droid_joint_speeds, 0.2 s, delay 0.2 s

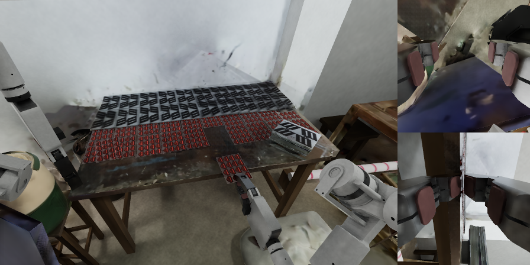R joints -36 95 -54 -89 -30 108 43, 589 -158 7, 96 27 -3, 3 -2 100, 17. L joints -150 -72 113 -107 -70 148 -22, 444 442 186, -6 -2 -100, -66 -75 5, 102. Torso joints 265. Base. Camera 61 0 698, 77 2 -64, 2 -100 0

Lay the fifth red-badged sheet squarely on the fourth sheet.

[0.00, -0.01, 0.01, 0.00, -0.01, 0.00, -0.01, 0.83, 0.00, 0.00, 0.00, 0.00, 0.00, 0.00, 0.00, 0.00, 0.000, 0.000, 0.000, 0.00]
